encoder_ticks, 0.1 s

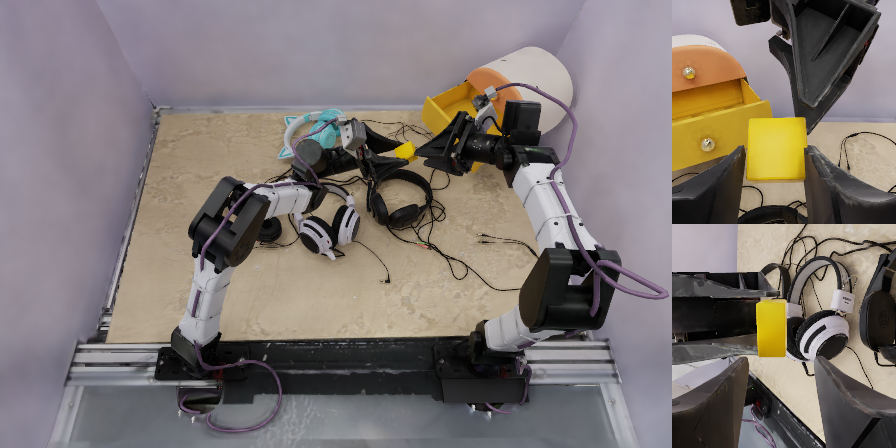R joints -3 87 73 -26 -50 34, 381 -181 259, 54 73 -42, 10 -55 -83, 46. L joints -35 126 81 71 46 -15, 395 -131 248, 10 -95 29, -99 -12 -5, 39. Camera -161 15 954, 48 0 -88, -1 -100 0
2011,3034,2884,1757,1484,2434,46,1648,3486,2965,2853,2577,1880,39

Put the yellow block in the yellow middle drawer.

2011,3034,2884,1757,1484,2433,47,1648,3489,2965,2845,2575,1883,0
